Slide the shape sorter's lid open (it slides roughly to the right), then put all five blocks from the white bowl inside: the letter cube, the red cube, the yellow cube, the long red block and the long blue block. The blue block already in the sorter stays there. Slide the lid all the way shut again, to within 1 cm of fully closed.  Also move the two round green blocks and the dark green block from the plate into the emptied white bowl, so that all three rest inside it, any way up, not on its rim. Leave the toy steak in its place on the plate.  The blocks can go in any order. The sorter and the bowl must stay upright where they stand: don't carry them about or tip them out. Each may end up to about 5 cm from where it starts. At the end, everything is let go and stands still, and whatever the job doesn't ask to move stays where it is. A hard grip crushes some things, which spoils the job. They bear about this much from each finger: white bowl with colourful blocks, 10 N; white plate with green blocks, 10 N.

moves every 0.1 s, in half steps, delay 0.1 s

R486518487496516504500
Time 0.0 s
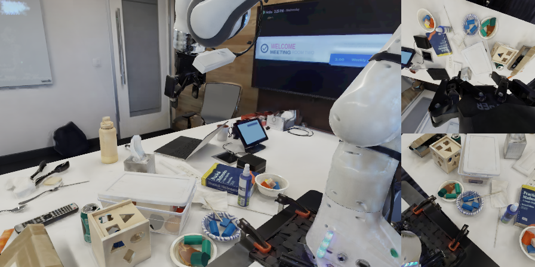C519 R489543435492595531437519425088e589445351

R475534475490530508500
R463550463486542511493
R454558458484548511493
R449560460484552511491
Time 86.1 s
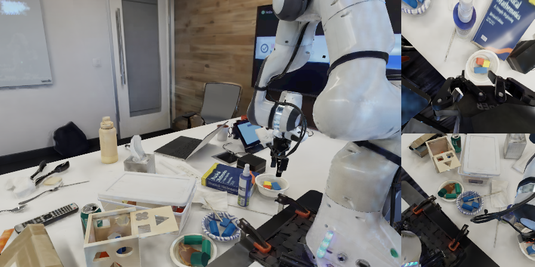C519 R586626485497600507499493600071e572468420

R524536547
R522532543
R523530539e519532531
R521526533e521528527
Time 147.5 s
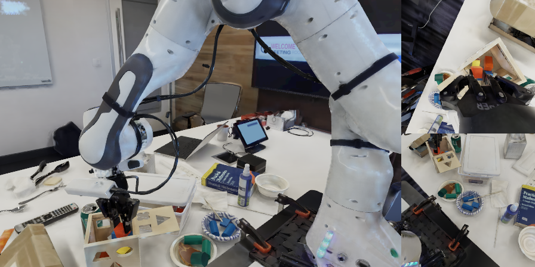C519 R449626391515598487409518537030e519478373

R482560491494500508490
R484544489492500508490
R484532487492500510490
R484518489492500510514
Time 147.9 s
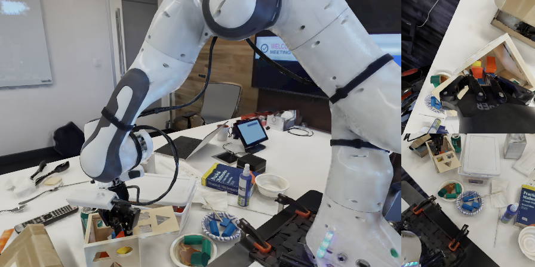C519 R449633392515598487409519536030e516483374

R484512489494500510507
R486508489494500508507
R486508487494502508500
R490510490494502506500
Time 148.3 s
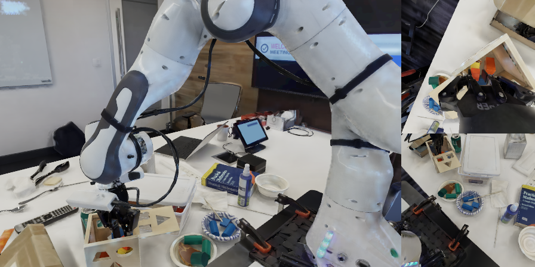C519 R448634391514598486408518536036e516483375

R494508496
R498506498
hold
hold
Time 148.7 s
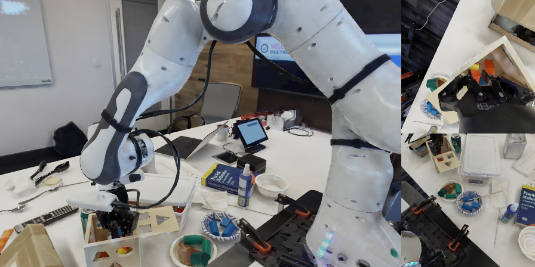C519 R448635390511598484408517536036e516484376

hold
hold
hold
R506494500
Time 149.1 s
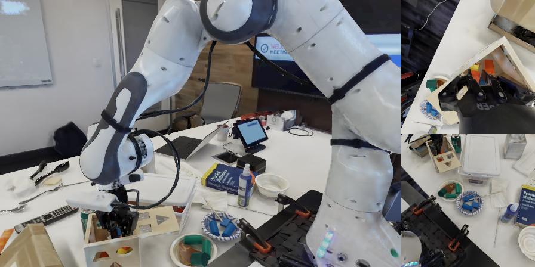C519 R447635390511598484408516536036e516484376

R510488498500500496500
R512460498
R514430499
R502398508500500498500
R493372518
R501396518
R514428513
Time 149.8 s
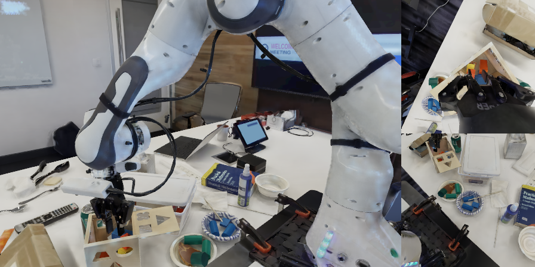C519 R443624391509598483408515536036e519479375

R522464507504498494500
R528488505504498494500
R530494505504498492500
R528494505504498492500
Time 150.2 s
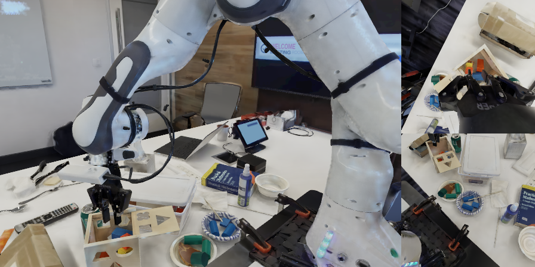C519 R442619392508598482408514536036e521476375

R524492505504500494500
R516488503
R510488498
R504490496
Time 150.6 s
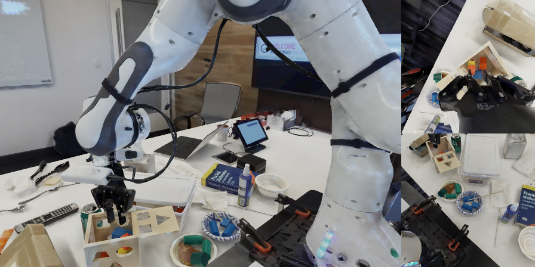C519 R445619393511598484408516536036e522475375

R502494498
hold
hold
R498504502
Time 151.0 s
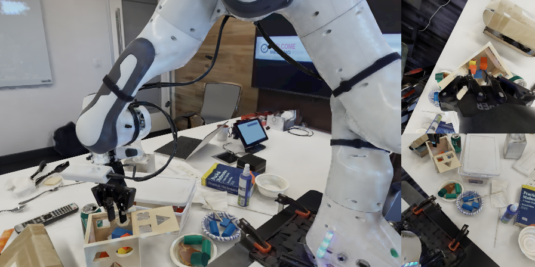C519 R446617392511598484408516536036e523474374

R498504502
R496504500
R496504500
R496504500
R496504500
R496504500
R496504500
R496504500
R496504500
R496504500
R496504500
R496502500
R494502500
R494500500
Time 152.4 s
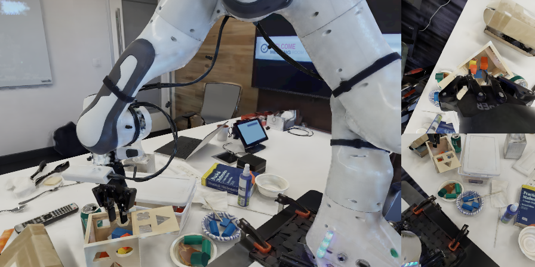C519 R446618392511598484408517536036e523474374

R494500500
hold
hold
hold
hold
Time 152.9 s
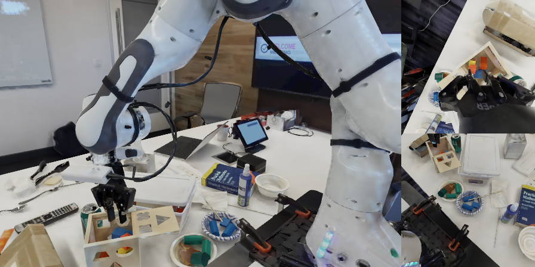C519 R446618392511598484408516536036e522474374

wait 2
R510500504506514500500
R522502509512528500500
R532502513516540503495
R544502514520546503495
R550496512520548505493
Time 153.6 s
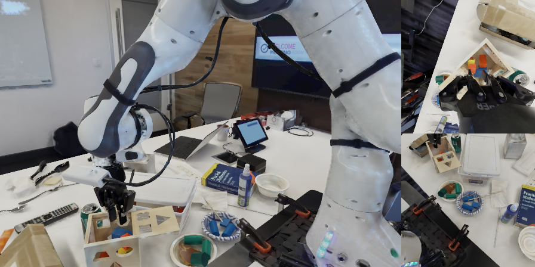C519 R446619394509599488414514549033e522474373

R554488510520550505500
R554482510520550507495
R556480510518552509500
R556480510518552509495
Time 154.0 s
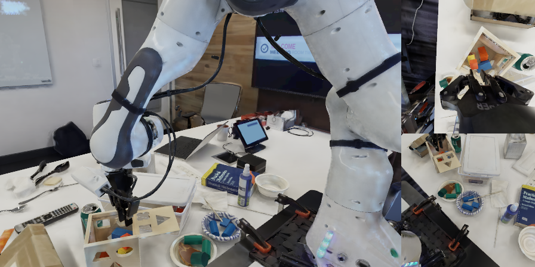C519 R451621396506600497428506569027e523472369

R556480510516552511500
R554482508516552513495
R552482508514552513500
R548486506513552515495
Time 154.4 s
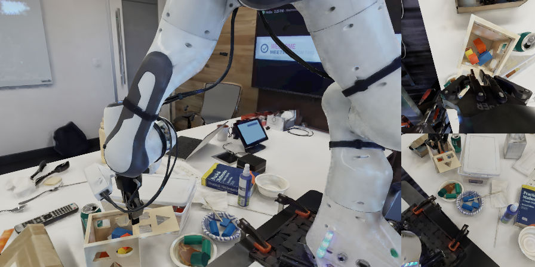C519 R456621398502600505447497585021e525470364

R544490506513552515500
R536500505510538512500
R530508503504522508500
R522512507502512506500
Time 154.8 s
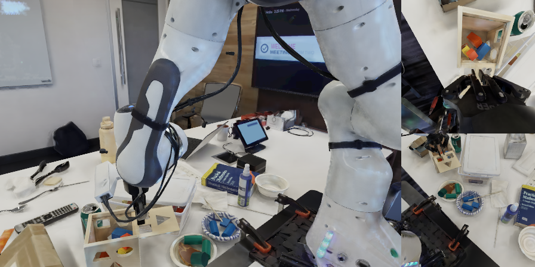C519 R460622398498599511467489594018e526470359

R516514511502508504500
R512510508500506504500
R510512504500504504500
R508512502
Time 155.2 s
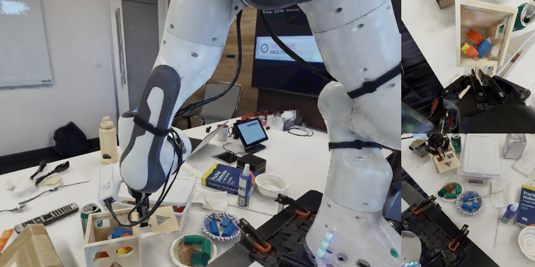C519 R462625399498599512469488594018e525471358

R508514500
R508514502
R508508502
R510508504
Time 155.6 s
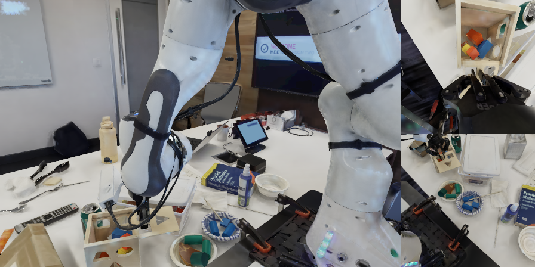C519 R462626399497599513470487594018e524472359

R512508504
R512508504
R512508504
R512508504
R512508504
R512508504
R484508495
R456508486
R431508479
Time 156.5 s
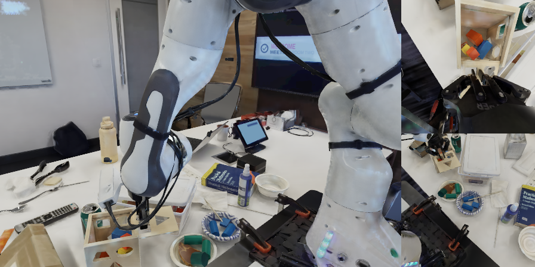C519 R461626399497599512470487594018e523472359

R413508473
R409508471
R415510475
R435510484
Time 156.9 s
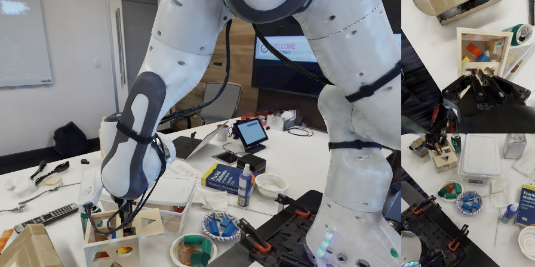C519 R449626394495599512470487594018e521476356

R446510488
R456510492
R464510495
R470510497
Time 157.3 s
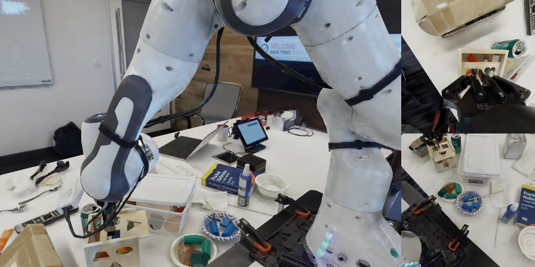C519 R440626391495599511470488595018e518479355

R484510499
R488510502
R490510502
R490510502
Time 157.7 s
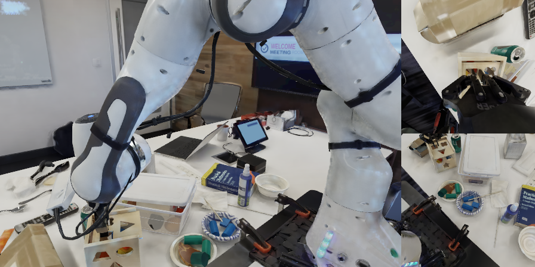C519 R436626390494599511470488595018e517481354

R488510502
R488510502
R492510504
R496510504
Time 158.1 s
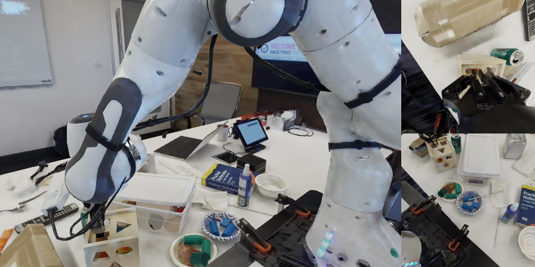C519 R434626390495599511470488595018e516482354

R498510504
R500510504
R502510504
R502510504
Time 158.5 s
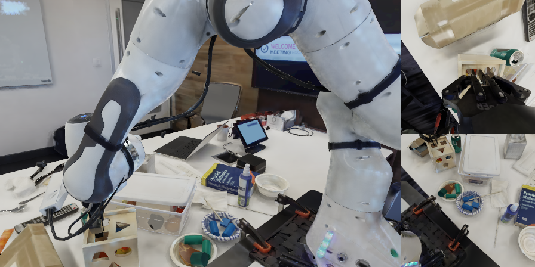C519 R433626390495599511470488595018e516483353

R502510504
R502510504
R502510504
R512492504
R524474505
R526458491498502496509
R529444475492502494509
R531448465488502494524
R531456463486502493517
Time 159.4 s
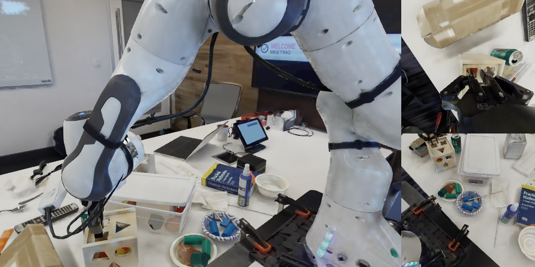C519 R433624388496599510470489595028e517482353

R531470467488502494515
R531480467488502494505
R529486469488502496500
R527486471486504495500
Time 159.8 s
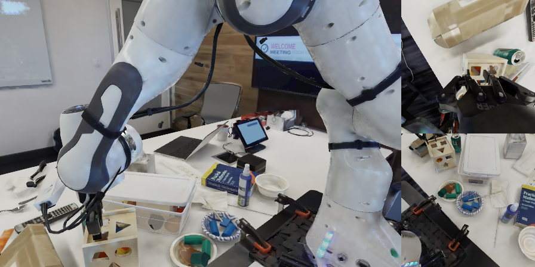C519 R435621384498600507470493595044e519479353

R525486471486504497500
R523484475486504497500
R521482481488502498500
R521480487490502498500
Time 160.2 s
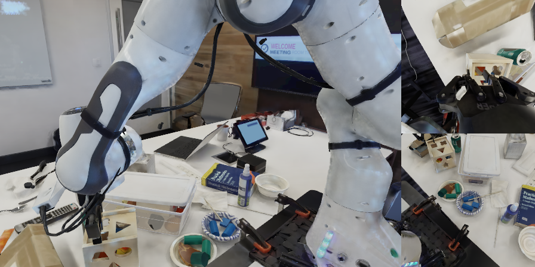C519 R436622382500600504470496595044e519479353

R518480489492502500500
R516480489492502500500
R518482489492502500500
R516484493492500500500
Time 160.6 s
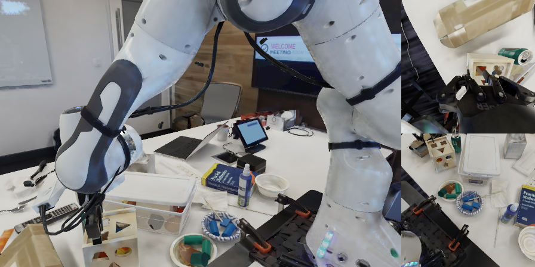C519 R436621381500600503471497596044e519478354

R512486494
R508492498
R504498500
hold
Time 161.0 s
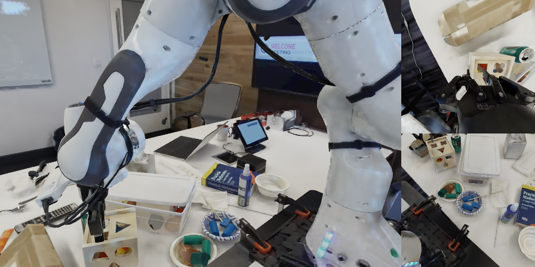C519 R438619380500600500471500596044e521475355

R498506500
R496506500
R496504502
R496504504
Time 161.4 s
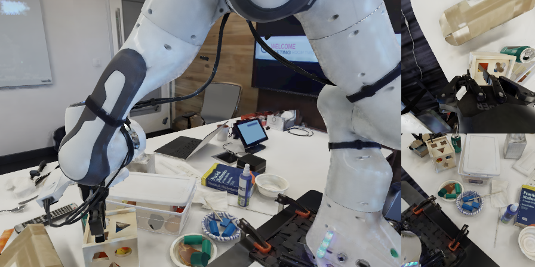C519 R439619380500600499471501596044e521475355

R496504504
R496504504
R496504504
R496504504
R496504504
R494504504
R494504504
R494502504
R494502502
R494500502
R496500502
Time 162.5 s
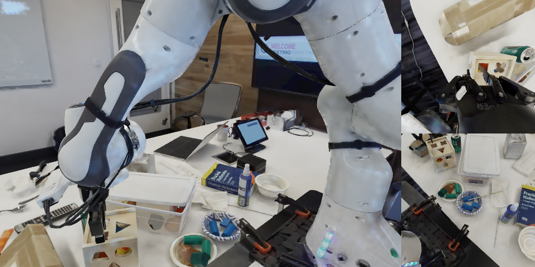C519 R438620380500600499471501596044e521476355

hold
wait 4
R498506500
R498512500
R498516500
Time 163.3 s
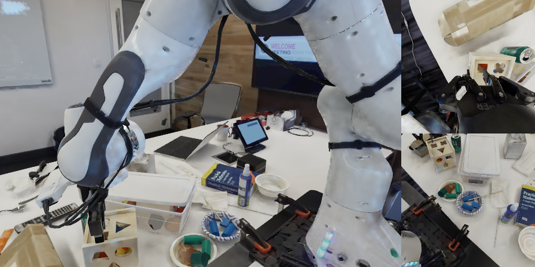C519 R438620380500600500471500596044e521476355

R496520500
R496516500
R496518498
R496518498
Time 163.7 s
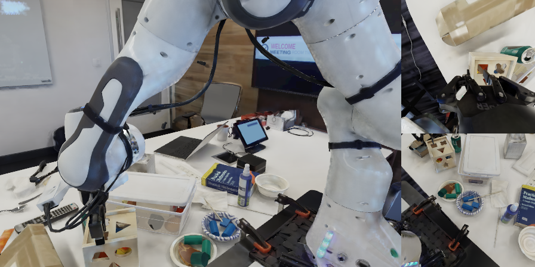C519 R438622381500600500471500596044e519478355

R496520496
R498520494
R498516494
R498518494
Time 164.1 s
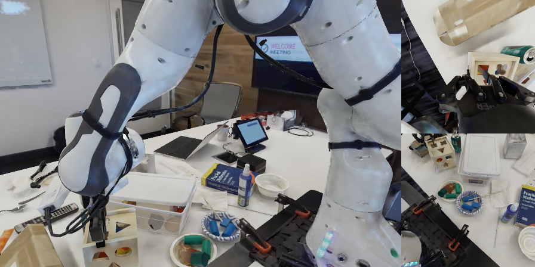C519 R438625381500600501472499596044e518479354

R496518494
R496520494
R496522494
R496518494
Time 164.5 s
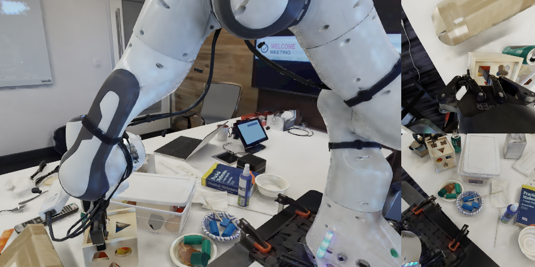C519 R438627381500600501472499596044e517481354

R496512494
R496506494
R496502492
R498500492
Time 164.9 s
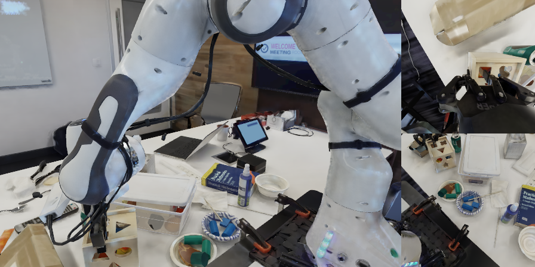C519 R438629381500600501472499596044e516482354

R498500494
hold
hold
hold
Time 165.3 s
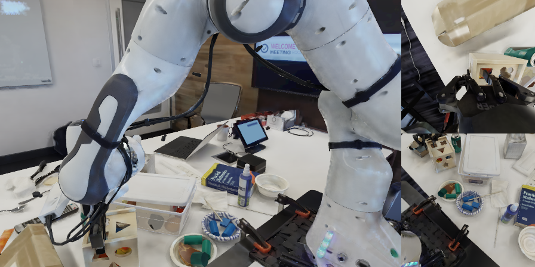C519 R438629381500600500471500596044e516482355

hold
hold
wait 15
R504500500502502500460
R504500500502502500460
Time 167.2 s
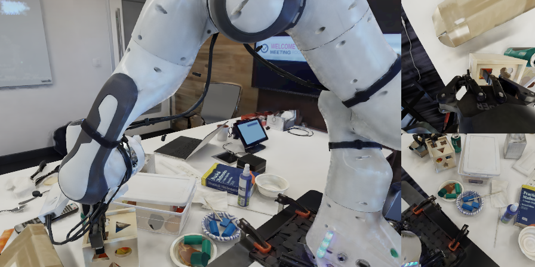C519 R437629380500600500471500596043e516482355

R504500500502502500460
R504500500502502500469
R504500502502502500476
R504500502502502498476
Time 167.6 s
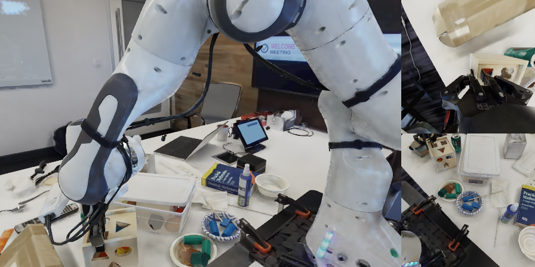C519 R437629380500600500471500596024e516482355

R504500502502502498476
hold
hold
hold
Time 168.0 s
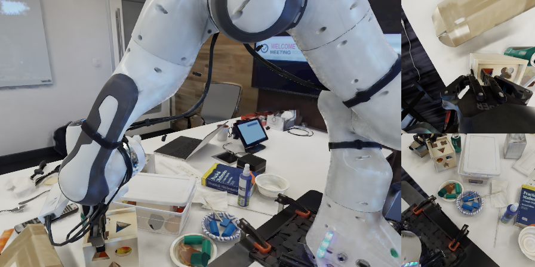C519 R438629380500600501472499596024e516482355

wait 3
R502500504500494500490
R506500506500490500490
R514500513500478500490
R519500519500468500490
R527500525498458500490
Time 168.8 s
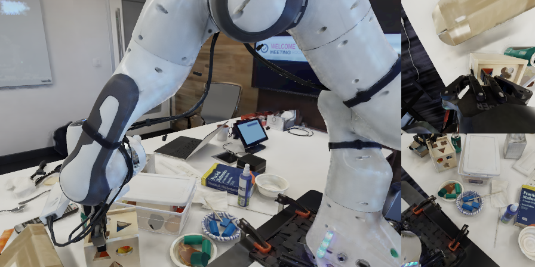C519 R438629380500600501470499595024e516482355

R529500529498452500490
R529500529498452502490
R525500525498452502490
R519500519498462502490
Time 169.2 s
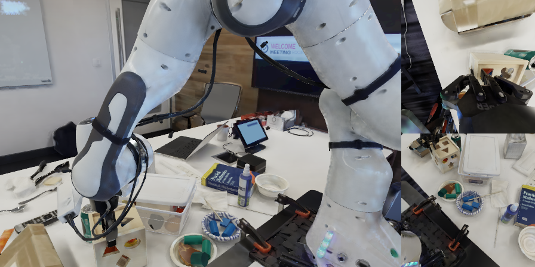C519 R443629385501600501450499587024e517480358

R514500511498468502490
R506500502496478504490
R502500498496484504490
R498500496496488504490
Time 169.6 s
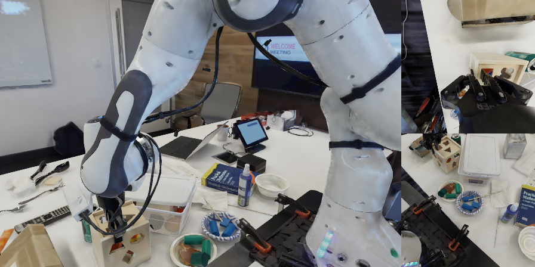C519 R446629388501600501440500580024e518478360

R496500496498492502490
R494500496498492502520
R494500496498492502520
R494500496498494502520
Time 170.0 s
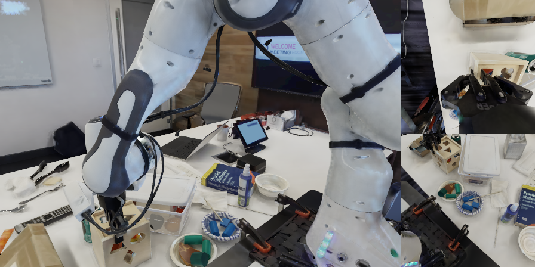C519 R446629388501600501438500579028e518478361

R496498498498496502512
R496498500
hold
hold
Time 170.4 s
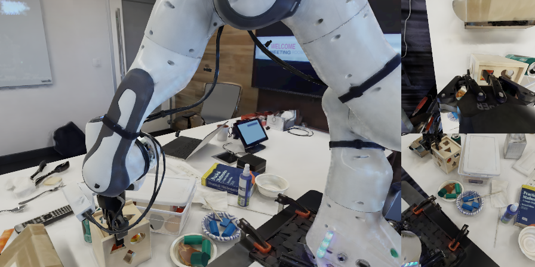C519 R445629387500600500436500577044e518478362

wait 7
R490500492
R481500485
R481500485
R480500487
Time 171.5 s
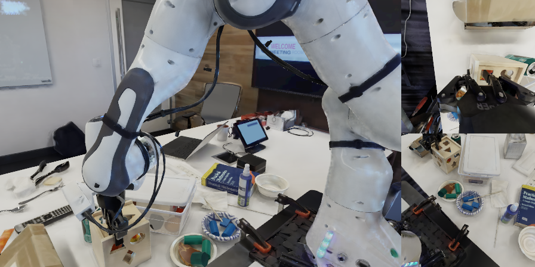C519 R445629387500600500436500577044e519478363

R484502489
R486504491
R496498492
R504492492500502496500
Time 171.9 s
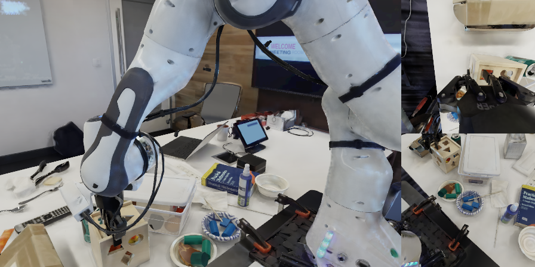C519 R444628386500600500436500577044e519478362

R506470492
R508450494
R508422496
R510402498500502500500
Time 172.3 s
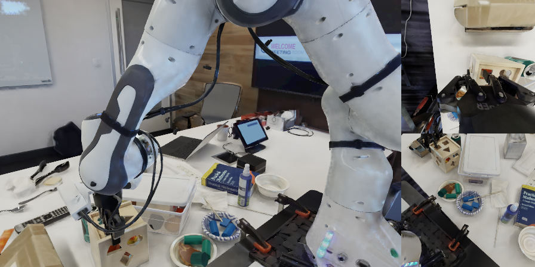C519 R443626385500600500436500577044e520476362

R516420499
R522448499
R526476499
R524494501500504494500
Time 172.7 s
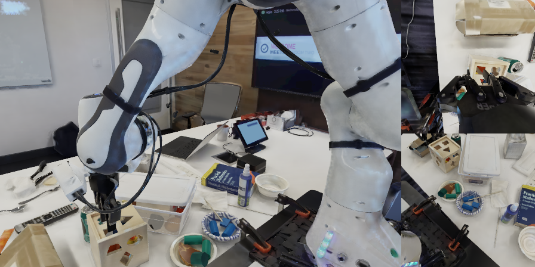C519 R442615385497600500436499577044e525470361

R522500503502504494500
R518500503502502494500
R512498500
R506496500
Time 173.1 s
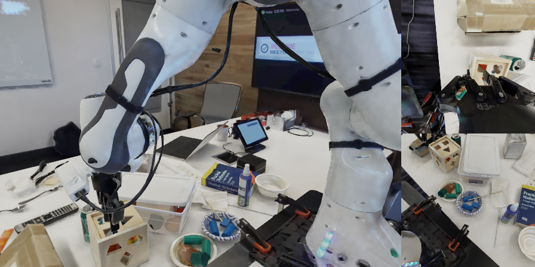C519 R444615385499600500436499577044e525470361

R502496500
R502496502
R500496500
hold
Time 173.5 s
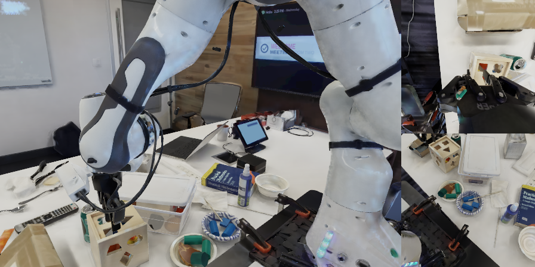C519 R445615385500600501437500577044e526469360

hold
hold
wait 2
R526506503498496498500
R554510506496490496500
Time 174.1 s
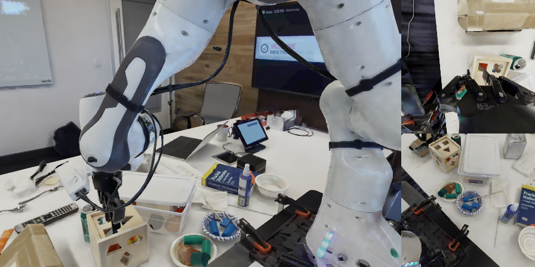C519 R445615385500600501437500577044e526469360

R578514509494484494500
R588514513494480494500
R590514513492478496500
R586512513492478498500
